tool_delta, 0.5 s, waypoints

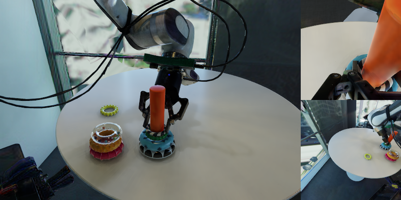R 14 338 463, -27 65 -71, -93 0 36, 59. Camera 414, 0 48 88, 100 0 0

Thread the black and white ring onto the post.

R498500502500500500525
